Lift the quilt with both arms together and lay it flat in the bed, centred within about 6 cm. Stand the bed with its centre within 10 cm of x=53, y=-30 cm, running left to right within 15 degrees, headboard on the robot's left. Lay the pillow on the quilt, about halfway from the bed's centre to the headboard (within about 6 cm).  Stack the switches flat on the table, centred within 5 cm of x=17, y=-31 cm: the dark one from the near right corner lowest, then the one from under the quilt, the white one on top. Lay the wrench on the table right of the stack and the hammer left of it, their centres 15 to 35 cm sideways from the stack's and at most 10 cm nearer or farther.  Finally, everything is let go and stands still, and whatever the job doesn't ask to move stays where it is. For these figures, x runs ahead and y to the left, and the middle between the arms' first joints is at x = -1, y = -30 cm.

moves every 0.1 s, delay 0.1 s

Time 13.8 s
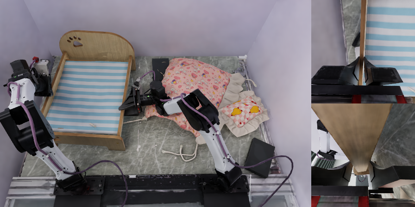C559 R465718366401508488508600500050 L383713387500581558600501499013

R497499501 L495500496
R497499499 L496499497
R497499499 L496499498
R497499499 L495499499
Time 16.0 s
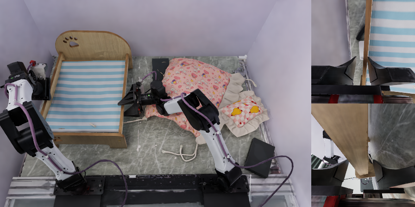C559 R465719369401511493511599490082 L378714382493585552600506503038

R501496497508497503500 L508494515506503497500
R515494499508497498500 L510472510506503497500
R530492501506497493500 L513451504504502497500
R541482504504498487500 L524443496504505501500
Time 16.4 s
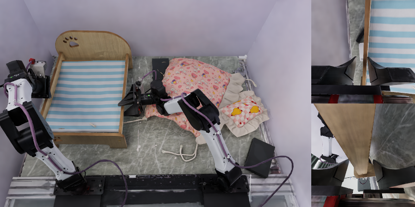C559 R466718368401511492511599496082 L379711384495583556600505502038

R549476512502499484500 L537445486503508504500
R551471516500500481500 L557462477503515509507
R550471515497499479500 L568477475503520514507
R551476514495500480500 L573494473502523518509
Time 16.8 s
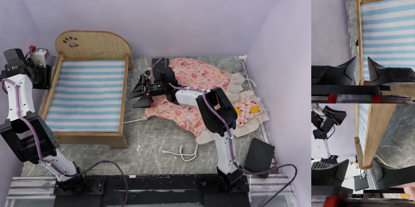C559 R479705374403522495522597505082 L389692384496577564599511493042

R556482512493502481500 L570501476503523521505
R564496511490507484500 L564499481505522523508
R569504513489512487500 L560496484507521524505
R572509516490516490500 L559494485509521524508
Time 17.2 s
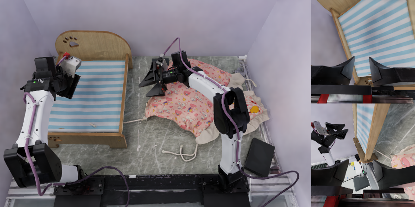C559 R494694380406535500535594505082 L416689376502573568589529466051

R572510518492518492500 L558495486509520524505
R571511519492519493500 L557497486509519524508
R570512521492519494500 L556497487509519525505
R569512522492519495495 L554500487509518525508
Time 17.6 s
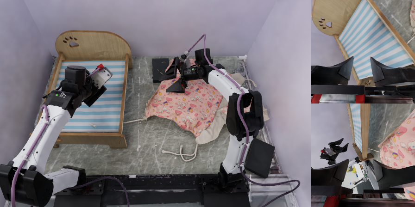C559 R517693387410540516540592496082 L440684371509566575568550447060

R569512521493519495495 L553502487510518526505
R569512520493519495495 L552507488510516525507
R568511519493519495500 L552511489511515524500
R568510520492519496500 L552518491509511520500
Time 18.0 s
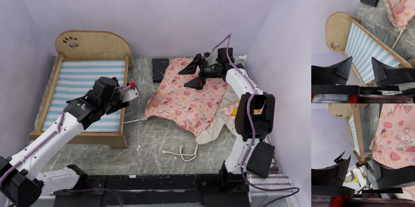C559 R538693395416543533541590487077 L462682365518560578540568438067

R569509521493519496500 L553525493507507518500
R569506523494519496500 L552532493507504515500
R570505526495519496500 L553534493507503514500
R548509519494513498500 L553534493508503511500
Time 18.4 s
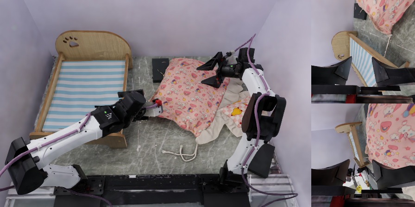C559 R560692402426546549541588478076 L483689361522559578518576437069

R527515511492508499500 L554535493508503510500
R508522505490503501500 L551535494508503509500
R501524502490501501500 L550534496509504508500
R501523503491501501500 L540535501508501505500
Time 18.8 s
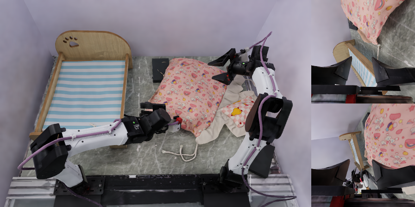C559 R570689404432547556541588475076 L501702356523559577502579439069

R501522503492501501500 L531538505508499502500
R500520503493500501500 L517545509507497500500
R500513502495500501500 L508550511506497499500
R499504501 L500558510505497500500
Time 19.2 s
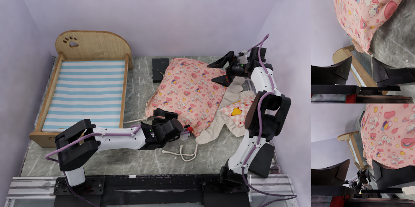C559 R570695405432550554540586469076 L512715356524557578499581441069

R499497501 L495565510504497502500
R499495500 L493547508504497502500
R499497500 L493526506504497501500
R499498500 L492506505504497499500
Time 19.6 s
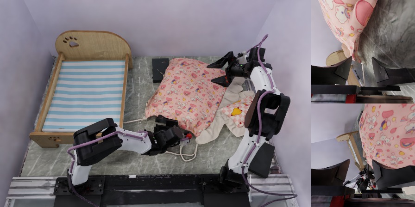C559 R570695405432551553540586468076 L513732357524557579497581442069

R500498499 L492500505504496499500
R500498500 L489503503502496501500
R500498500 L487505502502496503500
R500498500 L487506502501496503500
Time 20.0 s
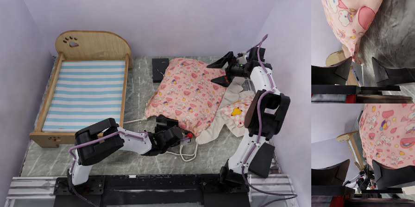C559 R570695405432551553540586468076 L515731358526554580500583444069

L488505502501497503500
L492504502501498502500
L496503501
hold
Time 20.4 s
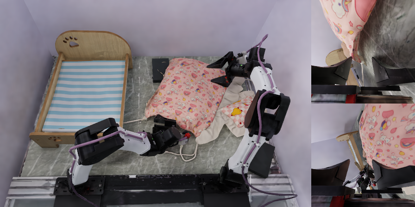C559 R570695405432551553540586468076 L512732359522554581499583445069

hold
L501502499
L501502499
L501502499
hold
